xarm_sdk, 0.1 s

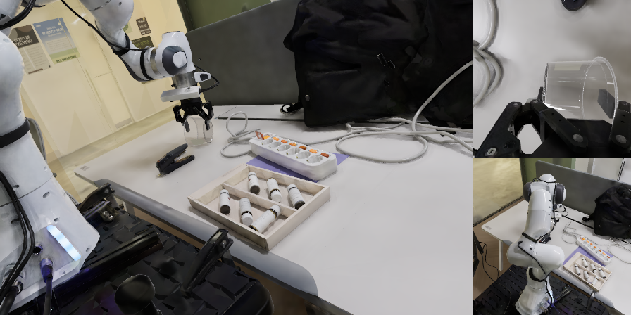R 589 342 59, -5 9 -99, -53 84 10, 78. Camera -19 -620 373, 56 73 -38, 68 -67 -29
arm.set_servo_cartesian([588.9, 342.0, 58.9, 174.2, 0.3, -147.8])
arm.set_gripper_position(748)

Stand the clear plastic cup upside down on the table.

arm.set_servo_cartesian([584.5, 346.4, 65.8, 180.4, 0.2, -147.8])
arm.set_gripper_position(745)
